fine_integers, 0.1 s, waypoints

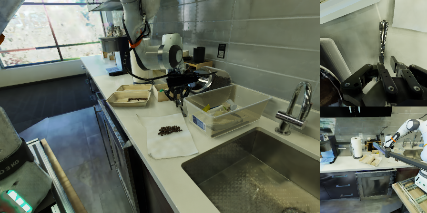R 675 54 31, 9 -5 -99, -80 59 -11, 24. Camera 82 -434 418, 61 65 -46, 71 -70 -5
67509,5438,3077,-13903,27463,-1405,2391

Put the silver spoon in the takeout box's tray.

68099,5311,2818,-13935,27142,-1863,2377
